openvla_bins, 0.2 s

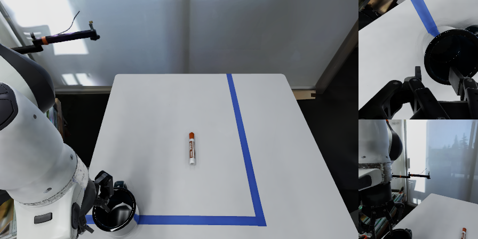R -175 207 458, 3 64 77, 53 -66 53, 44. Camera 631, 0 -63 -78

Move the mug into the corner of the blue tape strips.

126 130 126 129 125 127 126
